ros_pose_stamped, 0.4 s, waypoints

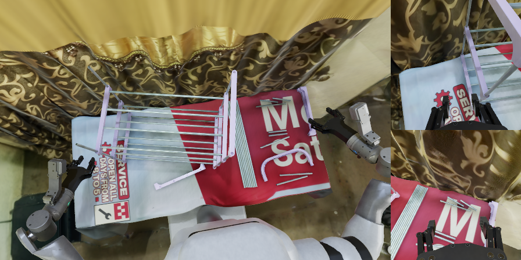R 369 -437 301, 77 29 -56, 37 -93 1, 72. L 340 424 256, 77 -27 -58, -29 -95 6, 37. Camera 197 44 1136, 22 -3 -98, -15 -99 0
right_pose: {position: {x: 0.3687, y: -0.4372, z: 0.3006}, orientation: {x: -0.868, y: -0.168, z: -0.460, w: 0.081}}
right_gripper: {position: 0.0724}
left_pose: {position: {x: 0.3397, y: 0.4244, z: 0.2563}, orientation: {x: 0.882, y: -0.117, z: 0.447, w: 0.094}}
left_gripper: {position: 0.0373}

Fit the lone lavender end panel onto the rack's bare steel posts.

left_pose: {position: {x: 0.2730, y: 0.3586, z: 0.1778}, orientation: {x: 0.895, y: 0.099, z: 0.421, w: 0.110}}
left_gripper: {position: 0.0358}
